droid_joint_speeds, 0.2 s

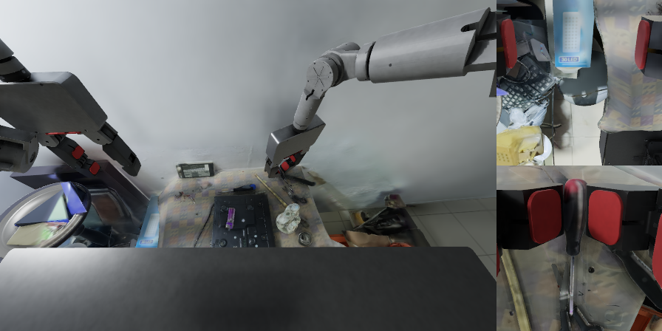R joints 18 95 128 55 -45 56 14, 571 -152 33, 16 1 -99, 44 -89 6, 3. L joints -166 -68 124 -99 -81 141 -69, 457 421 198, -1 -2 -100, 0 -100 2, 106. Torso joints 386. Base. Head 0 52. Camera 139 -1 638, 61 -1 -79, -1 -100 1

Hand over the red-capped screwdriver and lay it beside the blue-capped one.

[0.13, -0.03, 0.05, 0.06, 0.02, 0.09, 0.00, 1.00, 0.00, 0.00, 0.00, 0.00, 0.00, 0.00, 0.00, 0.00, 0.000, 0.000, 0.000, 0.00, 0.00, 0.00]
